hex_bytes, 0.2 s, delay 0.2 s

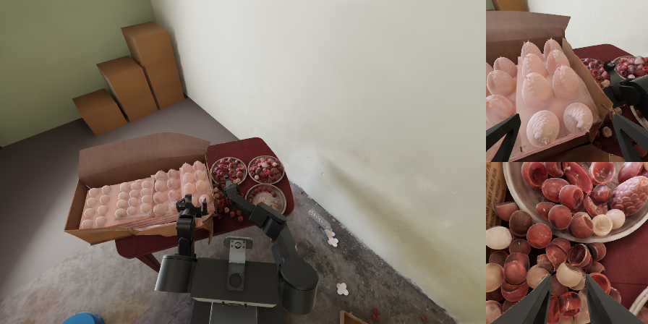R -67 1138 682, -8 84 53, 95 -10 31, 37. L -232 920 493, 5 36 93, 100 -1 -5, 99. Camera 1204, 1 78 63, 100 -1 0

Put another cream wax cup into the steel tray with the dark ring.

7F4806847800800800A1C800800800800800800023
